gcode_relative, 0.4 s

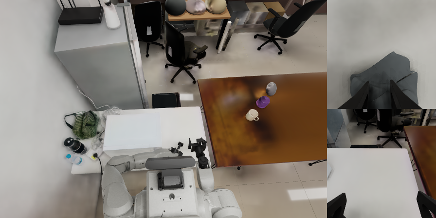R 441 -234 264, 92 4 -38, 4 -100 -1, 89. L 390 -103 30, 20 -22 -95, -54 -84 8, 26. Camera 36 30 1490, 49 -2 -87, -4 -100 0

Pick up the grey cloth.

T2 G91 G1 X3.2 Y-3.1 Z0.9 A-0.3 B-0.8 C0.5 S23.5
